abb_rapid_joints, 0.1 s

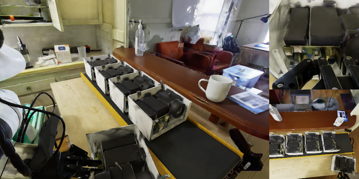R joints -40 4 -27 -157 105 123 20, 313 -324 75, 88 -4 -47, -4 -100 1, 24. Camera 313 -607 496, 32 81 -49, 94 -35 3
MoveAbsJ [-40.4,3.9,-26.9,-157.4,104.5,123.1,20.4], vmax, fine, tool0;
g_MoveTo 24.3;

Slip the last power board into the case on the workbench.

MoveAbsJ [-40.4,4.0,-26.9,-157.7,104.7,123.0,19.8], vmax, fine, tool0;
g_MoveTo 0.0;
